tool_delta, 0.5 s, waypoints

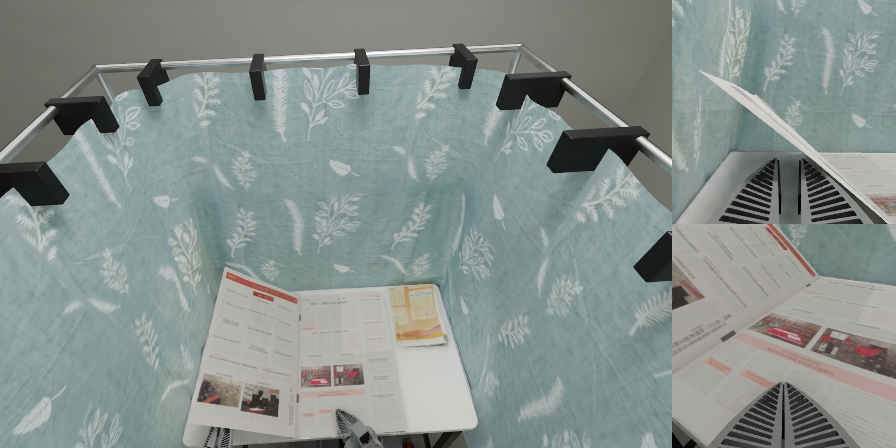R -20 1274 363, -49 49 72, 83 0 56, 0. L -364 1149 315, 8 -4 100, 100 -3 -8, 19. Camera 1291, -2 71 70, 100 2 0

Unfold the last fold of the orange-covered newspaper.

R498501500500499500500 L489497495503495501500
